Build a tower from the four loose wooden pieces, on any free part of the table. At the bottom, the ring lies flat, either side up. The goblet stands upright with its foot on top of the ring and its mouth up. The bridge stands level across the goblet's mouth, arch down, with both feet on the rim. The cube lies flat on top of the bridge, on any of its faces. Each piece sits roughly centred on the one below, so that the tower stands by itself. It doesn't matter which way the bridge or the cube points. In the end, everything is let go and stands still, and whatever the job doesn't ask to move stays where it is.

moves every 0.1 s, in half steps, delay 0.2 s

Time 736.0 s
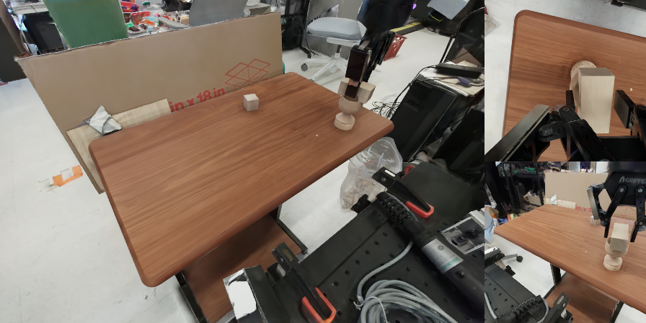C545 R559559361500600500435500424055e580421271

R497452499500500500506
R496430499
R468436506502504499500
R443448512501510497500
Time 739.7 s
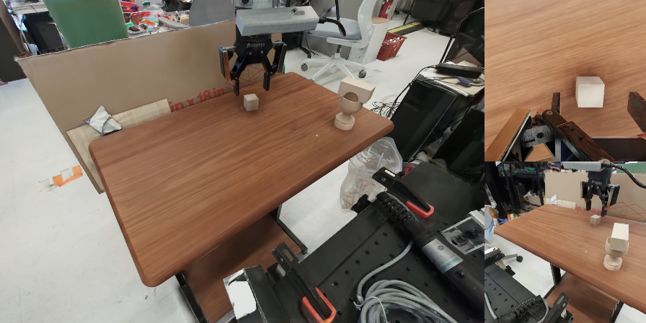C545 R506570377500600499406499466071e555444287

hold
hold
hold
hold
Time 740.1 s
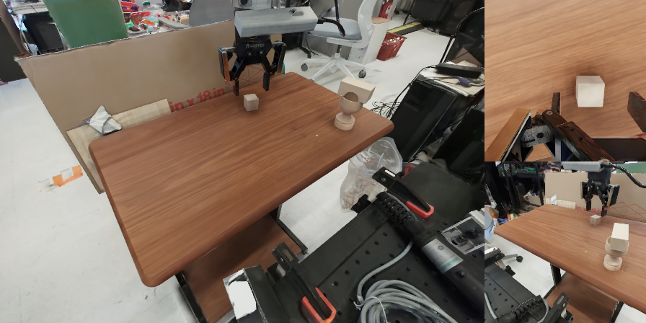C545 R506570378500600500406500467071e555445287

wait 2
R499512498
R499522498
R499524498
R499526498
R499524498
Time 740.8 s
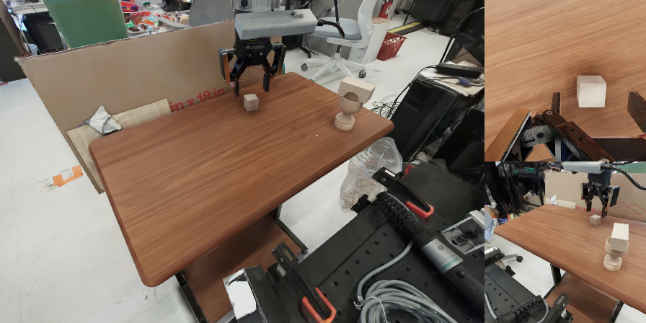C545 R506572378500600500406500467071e554446288

R497520499
R497520499
R496518499
R496518499
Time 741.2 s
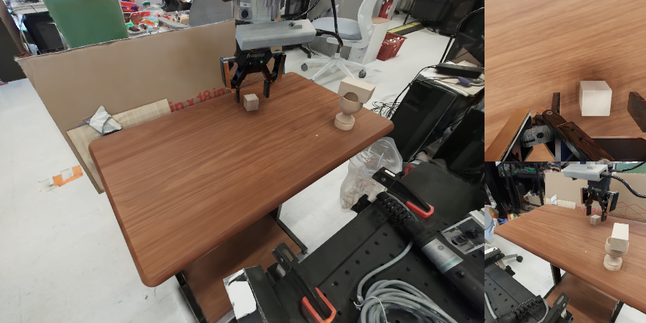C545 R507576378501600500406500467071e554447288

R496512499
R496506499
R494502500
R494500500
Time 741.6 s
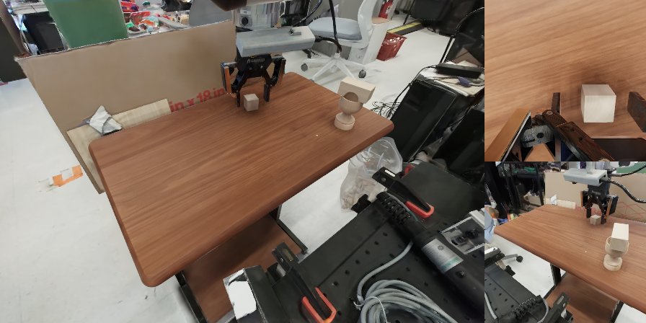C545 R507578378501600500406501467071e553448289

R496500499
hold
hold
hold
